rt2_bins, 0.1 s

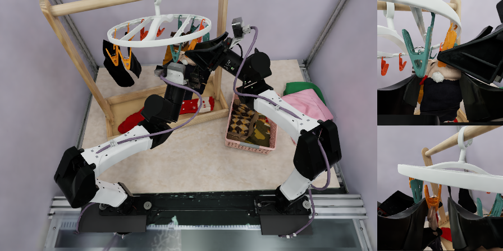R 379 28 459, 36 83 43, 92 -24 -29, 39. L 363 46 425, 87 -27 42, -29 -96 -2, 70. Camera -158 16 955, 48 4 -88, 0 -100 -4

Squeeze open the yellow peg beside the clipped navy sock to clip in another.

0 128 128 128 127 128 128 138 128 128 128 128 128 128 78
